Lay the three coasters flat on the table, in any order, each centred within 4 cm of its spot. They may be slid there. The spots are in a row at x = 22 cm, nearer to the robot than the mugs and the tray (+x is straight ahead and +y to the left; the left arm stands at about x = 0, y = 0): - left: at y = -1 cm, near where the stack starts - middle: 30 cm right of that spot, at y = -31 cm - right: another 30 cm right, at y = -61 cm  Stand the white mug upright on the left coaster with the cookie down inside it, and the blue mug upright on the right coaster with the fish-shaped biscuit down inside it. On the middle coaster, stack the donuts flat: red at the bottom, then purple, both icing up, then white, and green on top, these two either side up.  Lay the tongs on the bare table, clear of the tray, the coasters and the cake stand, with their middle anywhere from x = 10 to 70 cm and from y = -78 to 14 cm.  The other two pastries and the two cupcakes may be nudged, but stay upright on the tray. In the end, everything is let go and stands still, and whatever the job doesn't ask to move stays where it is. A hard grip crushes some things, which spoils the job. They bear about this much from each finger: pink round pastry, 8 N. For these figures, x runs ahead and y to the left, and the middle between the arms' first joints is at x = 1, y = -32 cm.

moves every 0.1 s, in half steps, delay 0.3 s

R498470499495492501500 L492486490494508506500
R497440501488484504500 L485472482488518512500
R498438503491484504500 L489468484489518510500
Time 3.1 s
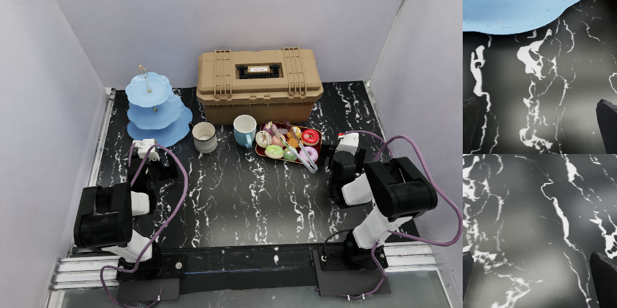C559 R595721381535528589593483468090 L435721378511536593599487493091

R486422512490478505500 L483452485489526514500
R472442509476472504500 L486458477483532516500
R470460503470472503500 L486468473479534515500
R456446506472468504500 L484464465478538517500
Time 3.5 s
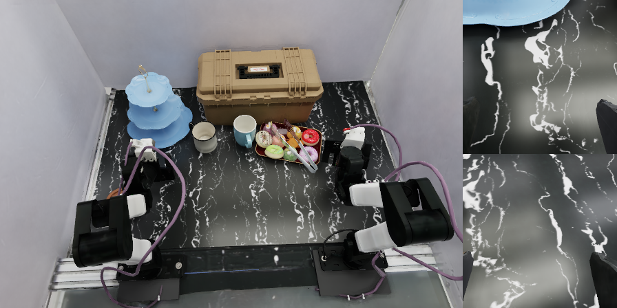C559 R596712381531528591595485472090 L432719375513540591599491490091

R441450509471466506500 L486470457475544518500
R445468506471470506500 L489478456477538514500
R434472509474470505500 L488478453477540514500
R419480510474470505500 L492480451477540514500
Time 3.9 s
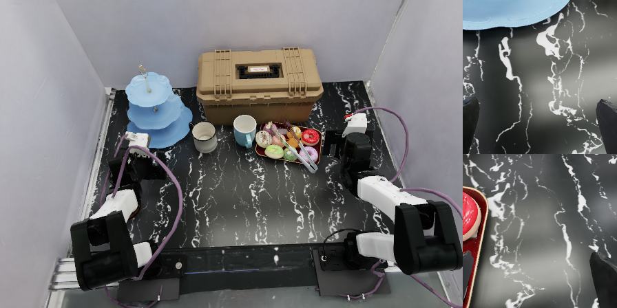C559 R591703383519537591598486486090 L427713373519549585598498480091

R414480516475470506500 L488476453480540514500
R408482521477470507500 L485478451482540515500
R410486521477472507500 L484486446480542514500
R409486520479474508500 L484490446478540513500
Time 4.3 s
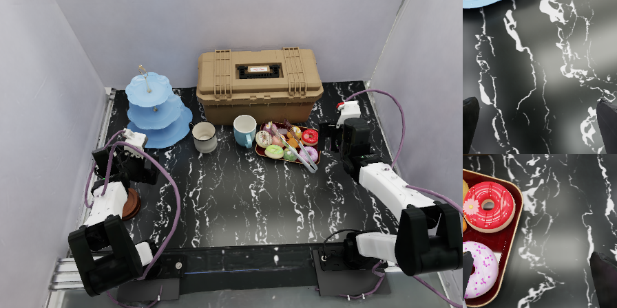C559 R582698385505549587599488501090 L423711367525560576594503467091

R404482524480474509500 L482494445478542510500
R404480524480474509500 L481494442478542510500
R407478523482476510500 L483494443479540508500
R416480519482478510500 L478494435477544512500
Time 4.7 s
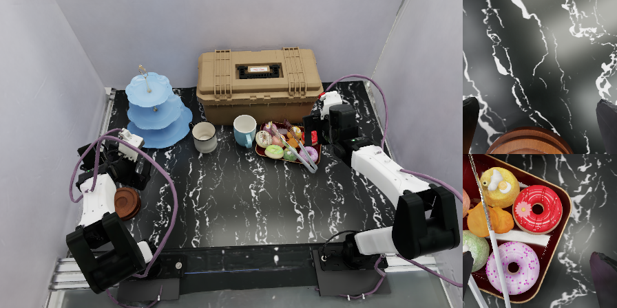C559 R569697389492558581598491517090 L417709361528570566588508454091

R421482515482480510500 L472492430474546512500
R445486509488486509500 L460492422471550517500
R466488503493492508500 L460494420470548519500
R483492497497496505500 L475496433476540513500
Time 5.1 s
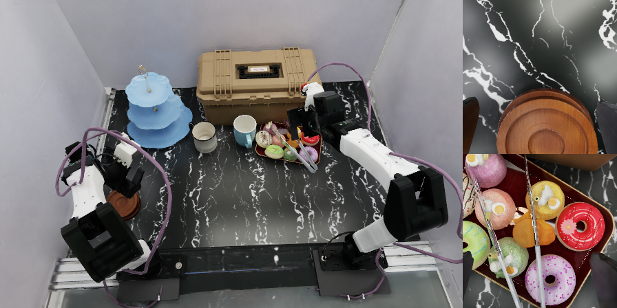C559 R556695393480564574595496530090 L411709354532579552579508439091

R488488500 L482496438477536512500
R489486503 L484494446479530508500
R491484504 L481492451480526506500
R490484505 L484490457482522506500
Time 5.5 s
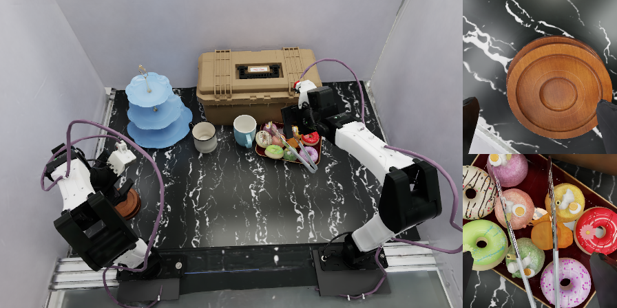C559 R552695394476568570594499534090 L404709346532587537565508425091

R491486506 L489490463485518502500
R493490503 L495490466487516502500
L494490471488514500500
L494490471488512500500
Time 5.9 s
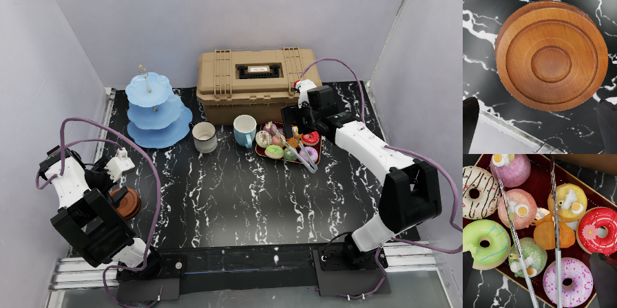C559 R551694394475567570594500534090 L400709340530592527556506418091

L493490473488512500500
L493490473488512500500
L497490477490508497500
L501490482493506496500
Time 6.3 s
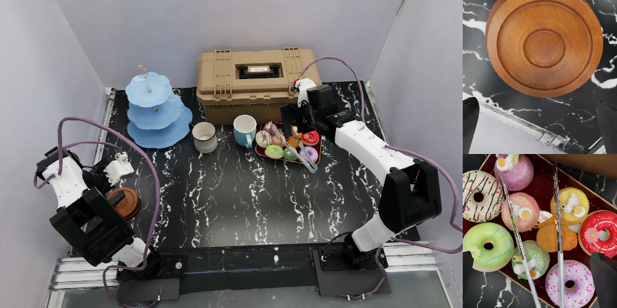C559 R550693394474567570594500534090 L398709338528594522551505414091

L507490485494502494500
L508490486494502494500
L510490487495502492500
L510490487495502492500
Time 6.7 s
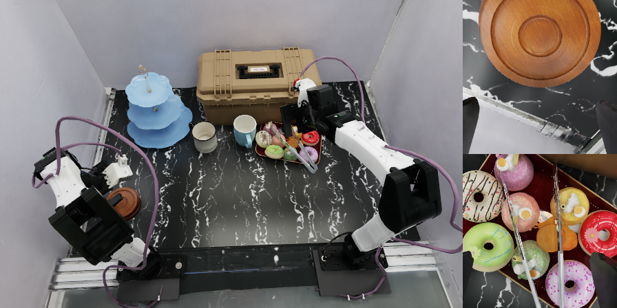C559 R550693394474567570594500534090 L397709336527595519548504412091

L509492489497500493500
L507494492497500493500
L508498495
L504498500
